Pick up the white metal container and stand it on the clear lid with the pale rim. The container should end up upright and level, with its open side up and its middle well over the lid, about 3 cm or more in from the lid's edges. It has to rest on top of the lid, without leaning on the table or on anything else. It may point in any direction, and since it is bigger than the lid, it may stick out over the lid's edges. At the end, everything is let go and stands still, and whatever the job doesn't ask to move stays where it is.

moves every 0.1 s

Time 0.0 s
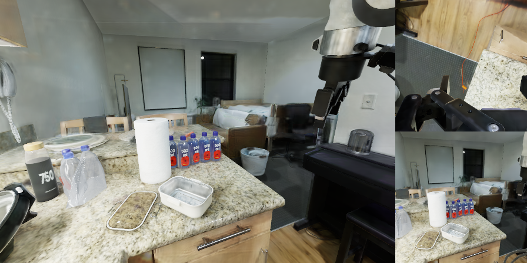C514 R585524358516594529421530447088e612458225

R486504501499499500463
R471509502498497501463
R467510502498497501466
R459512503498496501476
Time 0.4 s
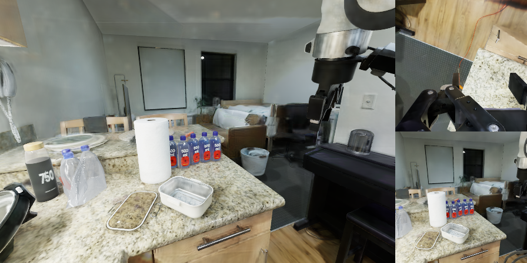C514 R581526358515595528422529445065e612457226

R455514504497496502487
R452514505497496502500
R450515506497496502500
R448515507496496502500
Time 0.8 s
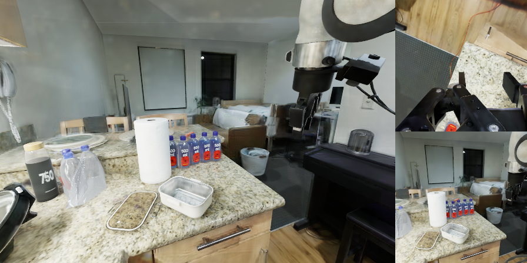C514 R568531358513595527425528440052e611452234

R447515507496496502500
R447516508496496502500
R447517508496496502500
R447518508496497502500
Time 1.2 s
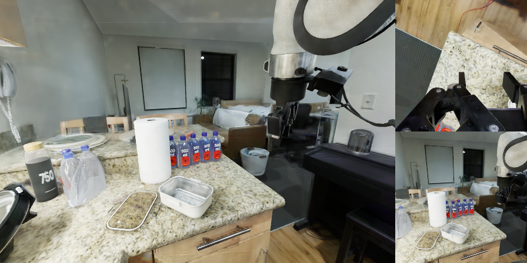C514 R555537359511596525428525435052e608447243

R447519507496497501500
R446520507495497501500
R446521507495496501500
R446522507495496502500
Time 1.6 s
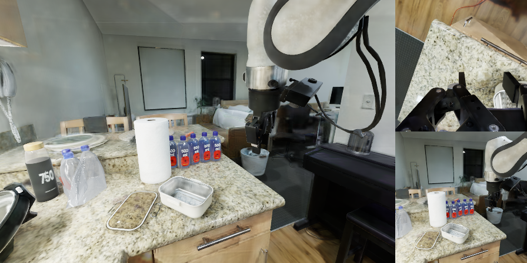C514 R541543360510597522431523431052e602442253

R447523507496496502500
R447523507496496502500
R447524506496497502500
R447524506495497502500
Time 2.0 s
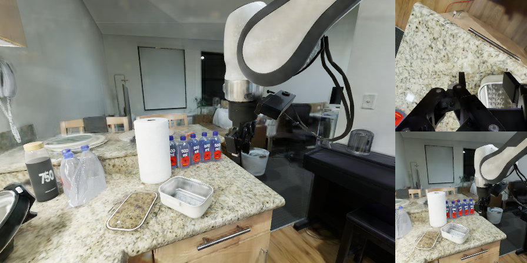C514 R529550361508598520435520427052e595440265

R447525506495497501500
R448526506495497501500
R447527506496496501500
R448527507496496501500
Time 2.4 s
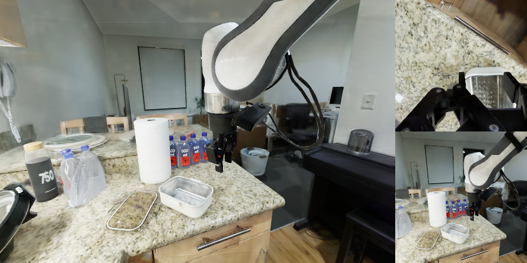C514 R516557361507598516438517423052e587440276

R449528507496496501500
R450528508497496501500
R450528509497496501500
R451529509497496500500
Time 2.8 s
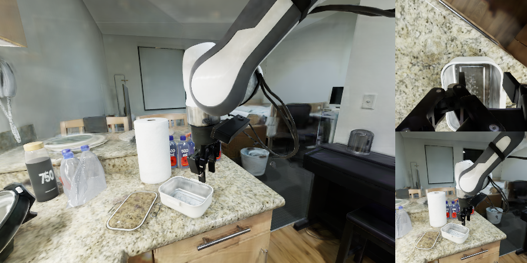C514 R503566361505599512442513420052e578442287

R451530509497496500500
R453529509498497500500
R463522509
R468519508500498500500
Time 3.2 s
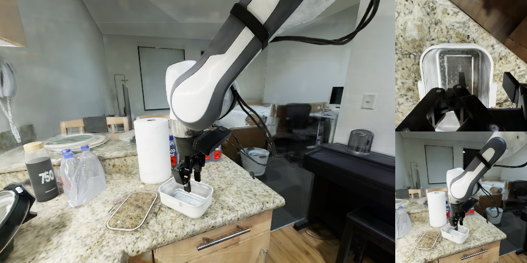C514 R493574362505599509445510417052e570446297

R472515508
R474513507500499500500
R476511506
R479510506
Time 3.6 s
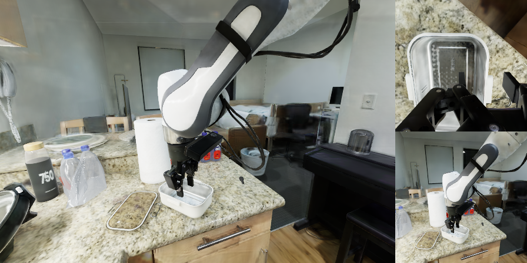C514 R487578363505600508446509416052e566449301

R482508506501499500500
R484507505
R485506505
R485505505
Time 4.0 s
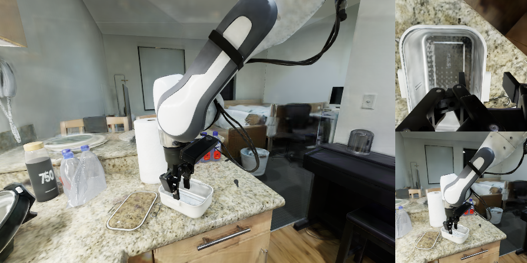C514 R484581363505600507447509416052e564451304

R485505505
R488503505
R490502505
R492500505
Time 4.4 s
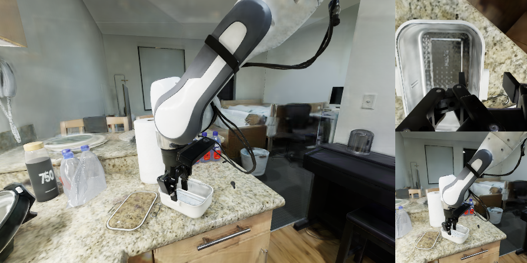C514 R483582363505600507447509416052e563452305

R493499505
R494499504
R494499504
R495499503
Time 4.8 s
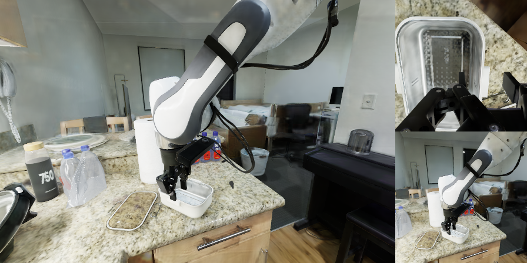C514 R482582364505600508447509416052e562453305

R496500503
R498500502
hold
hold
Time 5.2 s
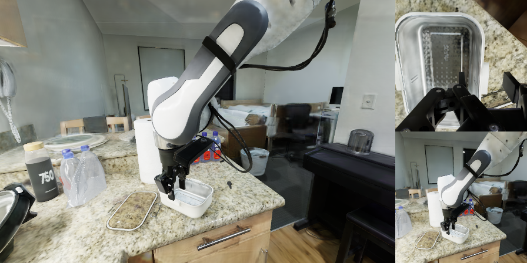C514 R481582364505600509447510416052e562453306

hold
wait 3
R493505501
R485510503
R484517504499501500500
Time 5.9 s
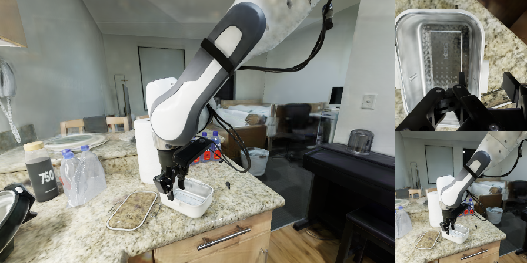C514 R479582365505599509447510416052e561454306

R487522505
R491523505
R494519505
R496515504
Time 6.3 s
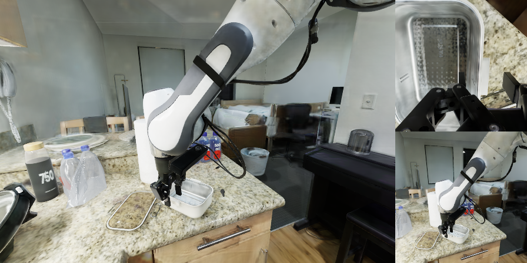C514 R477589365505600508446509416052e557458310

R497511503
R498509502
R498509502
R499509502
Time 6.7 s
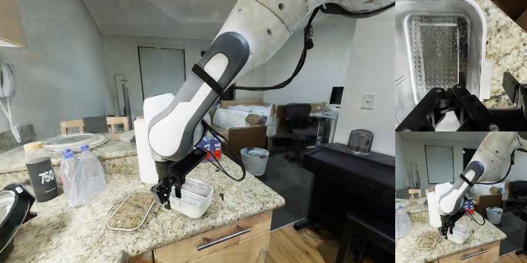C514 R477592366505600508446509416052e556459311

R499509502
R499507501
R498504501
R498502501
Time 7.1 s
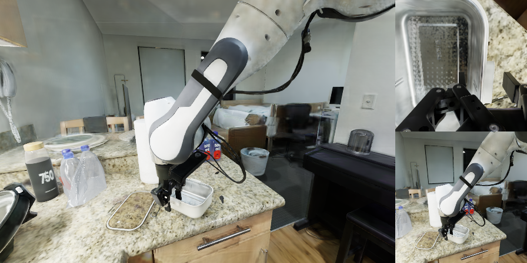C514 R477594366505600508446509416052e555460312

hold
hold
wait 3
R500500500500500500460
R500500500500500500460
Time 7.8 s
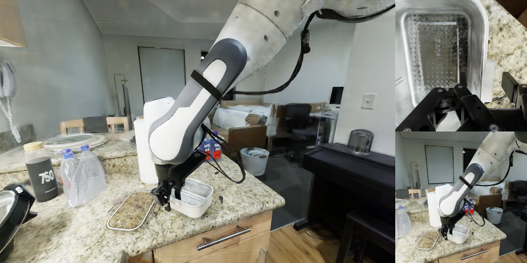C514 R476594366505600508446509416044e555460312

R500500500500500500460
R500500500500500500462
R500500500500500500472
R500500500500500500482
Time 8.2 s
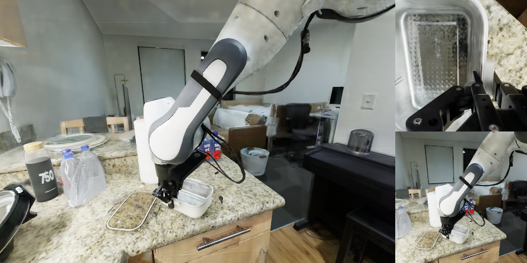C514 R476594366505600508446509416016e555460312

R500500500500500500485
R500500500500500500485
R500500500500500500485
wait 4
R500491499
R500483499
R497471499
R495460497
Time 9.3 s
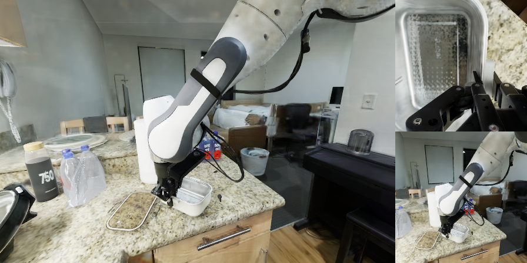C514 R475592368504600509446510416016e555460312

R485456492
R476456486
R478466484
R472476483
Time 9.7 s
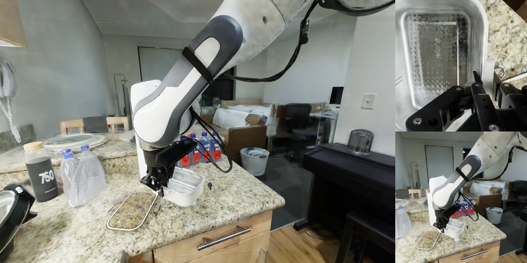C514 R467582366503599511447511416016e555459309

R468483483497501498490
R465488484497501499490
R459493484497501499490
R456497485497501499490
